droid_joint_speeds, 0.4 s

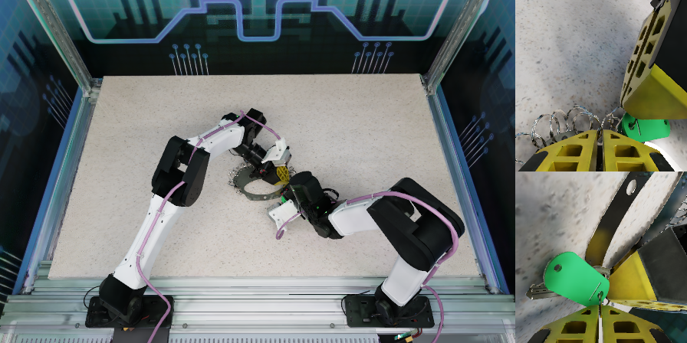R joints 40 98 32 25 16 -103, 326 -91 32, 72 26 -64, 40 61 69, 3. L joints -30 154 123 -56 60 76, 359 -74 17, -43 -75 -51, -90 41 16, 5. Camera -159 -2 953, 50 1 -86, 0 -100 -1

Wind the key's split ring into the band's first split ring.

[-0.02, 0.00, 0.01, 0.00, -0.01, -0.01, 1.00, -0.01, -0.01, -0.01, 0.01, 0.00, -0.01, 1.00]
